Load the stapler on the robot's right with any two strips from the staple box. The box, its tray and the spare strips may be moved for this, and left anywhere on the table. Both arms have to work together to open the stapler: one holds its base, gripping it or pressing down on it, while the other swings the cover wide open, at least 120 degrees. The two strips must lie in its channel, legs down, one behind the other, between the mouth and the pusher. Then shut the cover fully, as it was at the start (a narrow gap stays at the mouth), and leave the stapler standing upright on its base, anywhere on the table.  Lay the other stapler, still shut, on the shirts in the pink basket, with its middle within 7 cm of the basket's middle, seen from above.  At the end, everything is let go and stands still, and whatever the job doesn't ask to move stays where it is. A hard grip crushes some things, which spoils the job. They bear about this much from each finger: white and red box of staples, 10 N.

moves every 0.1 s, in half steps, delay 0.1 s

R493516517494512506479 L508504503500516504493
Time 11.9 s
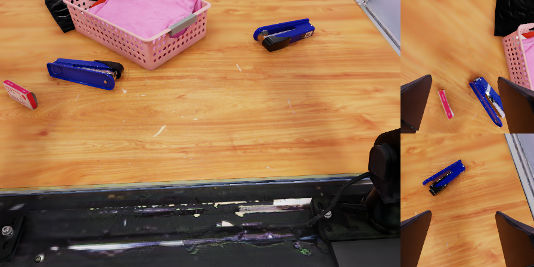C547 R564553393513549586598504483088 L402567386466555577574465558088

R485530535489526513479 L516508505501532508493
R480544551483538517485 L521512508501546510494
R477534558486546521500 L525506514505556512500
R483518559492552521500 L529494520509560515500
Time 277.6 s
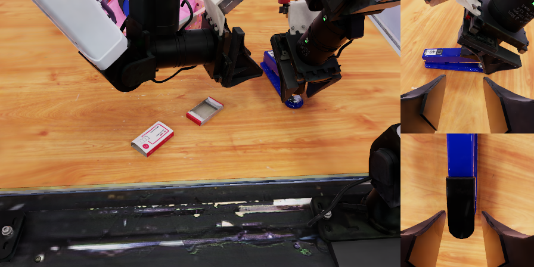C547 R545605374487589544596501527049 L524587377593513534535498406049

R497412510506500500500 L500496500
R502416494 L500496502
R506426478 L500496500
R508438473 L500496500
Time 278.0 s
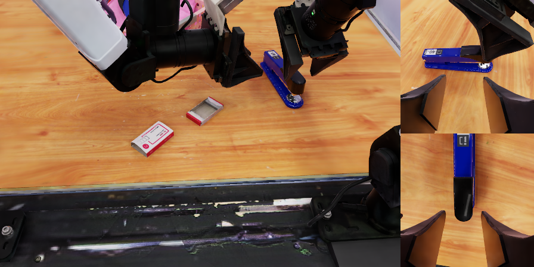C547 R545592376486587548596501527049 L524587377593513534535498406049

R508448473 L500496500
R506458476
R506466478
R503468484
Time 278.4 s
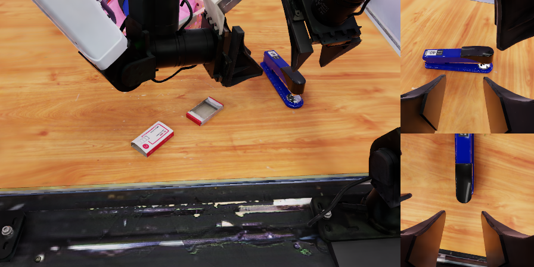C547 R546585372486587546596501527049 L524586377593512534535498406049

R503470490
R500470494
R500470494
R500470494
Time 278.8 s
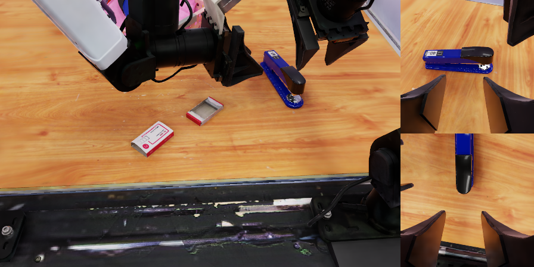C547 R547583369487588545596501527049 L524586377593512534535498406049

R498472498
R498478500
R496482504
R496486506
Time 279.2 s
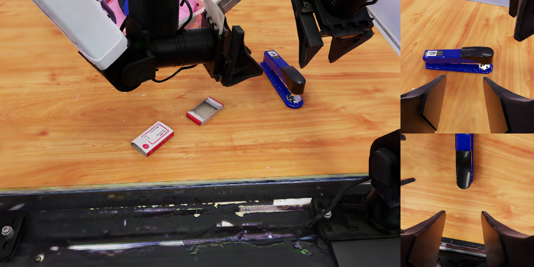C547 R547581368487588545596501527049 L524586377593512534535498406049

R495484508
R495484510
R495484510
R495486508
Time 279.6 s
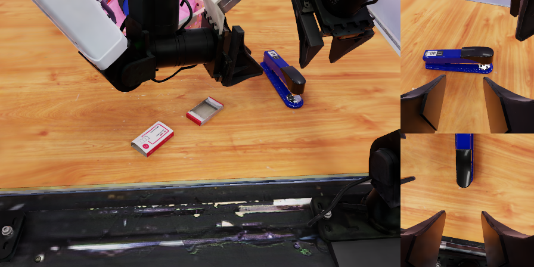C547 R547580368486588545596501528049 L524586377593512534535498406049

R498492506
hold
hold
hold
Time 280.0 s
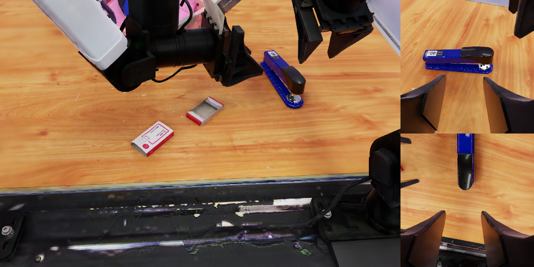C547 R547579368486588546596501528049 L524586377593512534535498406049

hold
hold
hold
hold
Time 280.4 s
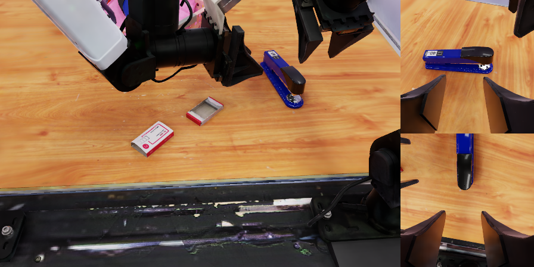C547 R547579368487588546596500527049 L524586377593512534535498406049

hold
hold
hold
hold
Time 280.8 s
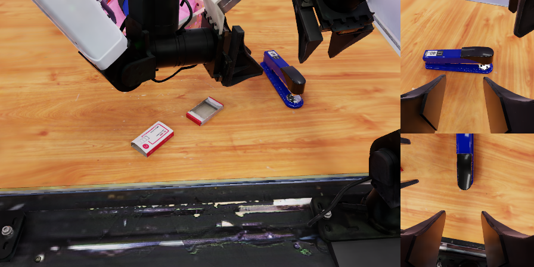C547 R547579369487588546596500527049 L524586377593512534535498406049

hold
hold
hold
hold
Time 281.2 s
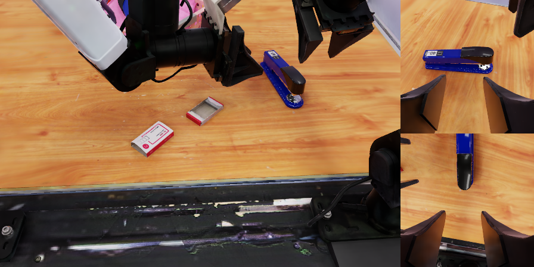C547 R547579369487588546596500527049 L524586377593512534535498406049

done
